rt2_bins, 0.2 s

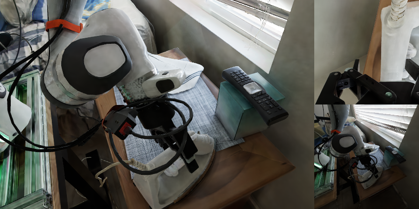R 357 -291 94, 11 -58 -81, -16 79 -59, 87. Camera 268 -477 524, 20 65 -74, 90 -42 -13

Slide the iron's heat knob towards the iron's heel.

0 131 143 162 127 128 128 0
